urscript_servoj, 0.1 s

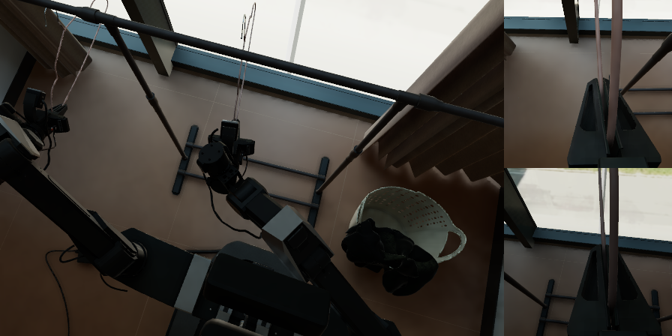R joints 63 157 -125 -7 -49 24, 403 181 938, 92 18 -36, 19 -98 0, 5. L joints 62 133 -56 -30 -46 37, 315 672 861, 81 7 -59, 8 -100 0, 5. Camera 100 31 1821, 23 8 -97, 33 -94 0
servoj([1.1024, 2.7365, -2.1889, -0.1231, -0.8543, 0.4172]) # right
rq_move(242) # right
servoj([1.0821, 2.3159, -0.9837, -0.5281, -0.8077, 0.6451]) # left
rq_move(242) # left

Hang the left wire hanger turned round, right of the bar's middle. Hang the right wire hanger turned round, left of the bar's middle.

servoj([1.1373, 2.7387, -2.2771, -0.0220, -0.8835, 0.4402]) # right
rq_move(255) # right
rq_move(255) # left
